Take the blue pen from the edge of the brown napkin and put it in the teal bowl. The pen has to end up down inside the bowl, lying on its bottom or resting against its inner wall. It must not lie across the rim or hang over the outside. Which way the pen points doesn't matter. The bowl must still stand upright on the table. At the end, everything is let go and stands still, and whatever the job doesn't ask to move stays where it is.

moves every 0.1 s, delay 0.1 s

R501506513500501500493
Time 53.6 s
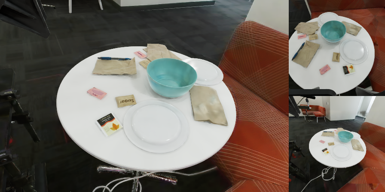C543 R454539336568566532543499410074

R501512525500502500493
R501521535499504502492
R501531536498507505495
R503536534497509506500
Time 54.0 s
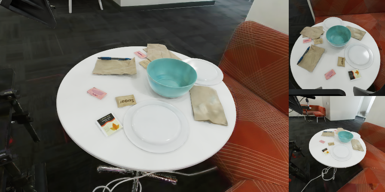C543 R454539345569563534544501410060

R503528520497508504500
R503526519497509503494
R503525524497509503493
R502530533497509504500
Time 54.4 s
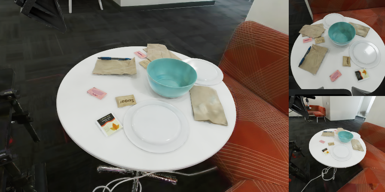C543 R455546355569566530539501408054

R503525524498508503500
R504522523498509501494
R505520526499510501494
R505525535499510501500
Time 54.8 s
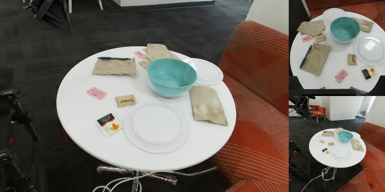C543 R455553364569568525534500406047

R503523524498508502500
R503525523498509502494
R504523526498509501494
R503528534498509501500
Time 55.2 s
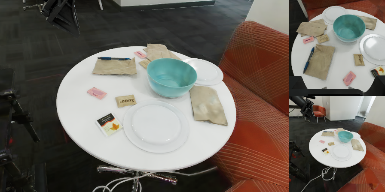C543 R457558374570569520527501404041

R500526523497507502500
R500529521497508502493
R502528524497509502493
R502532532497509502500
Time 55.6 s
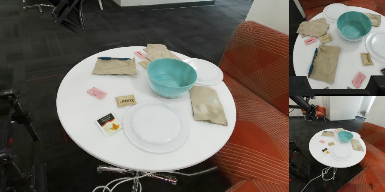C543 R457564384570570516521501402034

R499529522497507502500
R498531521497506502494
R500531523497507501494
R502534531498507501500
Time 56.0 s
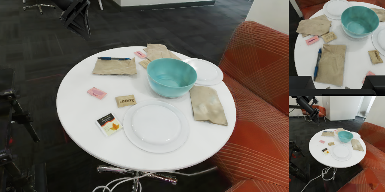C543 R458570393570571512516501401028

R498532521497506502500
R497534520496505502500
R499532520496505501500
R500531524497505501500
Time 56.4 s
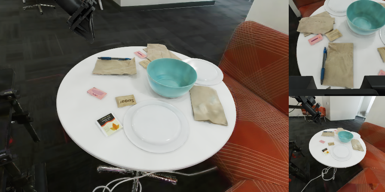C543 R459577402569572508511501401027

R497529514497504501500
R497528511497503501500
R498526509497502501500
R498525510496501501500
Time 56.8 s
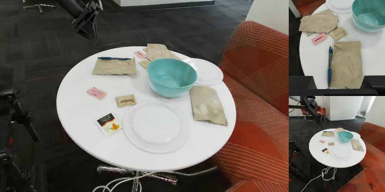C543 R460582408569572507508502400027

R496526508495501501500
R495526506495501501500
R495525505495500501500
R496524504495500501500
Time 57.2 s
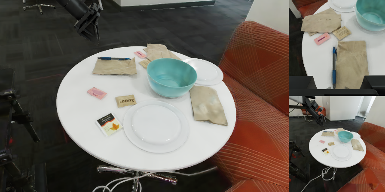C543 R460584412570571506507502400027

R496524503495500501500
R496524503495500501500
R495523501495500501500
R494521499495500501500
